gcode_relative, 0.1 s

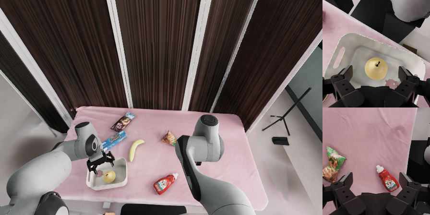R 329 -254 302, 1 1 -100, -100 0 -1, 85. L 296 258 171, -32 -18 -93, -49 87 0, 85. Camera -64 -67 1155, 65 0 -76, 1 -100 1

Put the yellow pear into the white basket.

G4 P0
